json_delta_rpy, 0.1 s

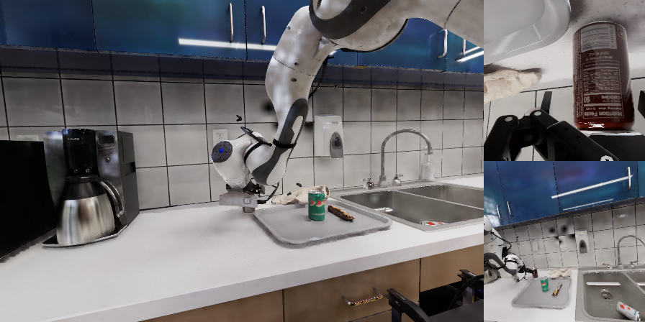R 729 213 74, 70 -41 -58, 50 87 -1, 85. Camera -58 426 282, 97 -23 -7, -23 -97 -4

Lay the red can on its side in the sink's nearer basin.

{"arm": {"position": {"x": -0.1, "y": 0.3, "z": -0.4}, "grip": 0.51}}
